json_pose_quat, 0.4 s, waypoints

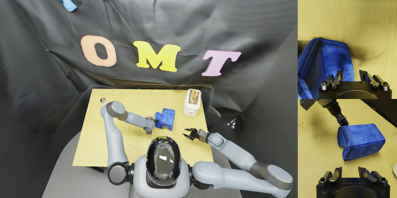R 359 -216 143, 45 54 -71, 85 -50 16, 39. L 523 23 29, 55 -18 -82, 18 98 -10, 39. Camera -94 38 1371, 53 3 -85, 2 -100 -2
{"right": {"position": [0.359, -0.216, 0.143], "rotation": [0.121, -0.790, -0.483, -0.359], "gripper": 0.039}, "left": {"position": [0.523, 0.023, 0.029], "rotation": [0.293, 0.069, 0.951, -0.075], "gripper": 0.039}}

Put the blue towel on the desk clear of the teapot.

{"right": {"gripper": 0.040}, "left": {"position": [0.523, 0.024, 0.019], "rotation": [0.291, 0.065, 0.951, -0.076], "gripper": 0.040}}
